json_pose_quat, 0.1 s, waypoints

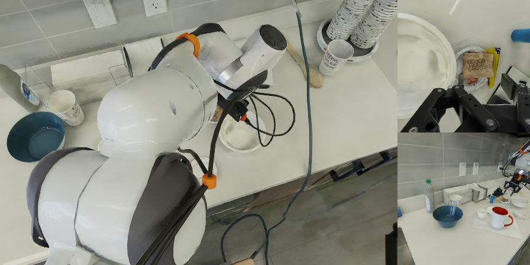R 554 -343 88, 18 22 -96, 80 53 27, 56. Camera 134 -143 846, 40 -13 -91, -30 -95 0
{"arm": {"position": [0.554, -0.343, 0.088], "rotation": [0.028, 0.462, 0.875, 0.141], "gripper": 0.056}}

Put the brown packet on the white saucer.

{"arm": {"position": [0.564, -0.336, 0.070], "rotation": [-0.028, 0.452, 0.873, 0.182], "gripper": 0.067}}
